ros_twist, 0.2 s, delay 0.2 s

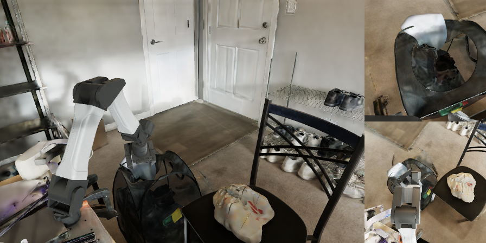R 360 221 -82, 26 54 -80, 90 -44 -1, 73. Camera -71 -559 564, 59 68 -44, 74 -67 -4

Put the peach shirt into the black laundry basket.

twist: {linear: {x: 0.227, y: -0.453, z: 0.003}, angular: {x: 0.20, y: 0.00, z: -1.78}}
gripper: {position: 0.074}
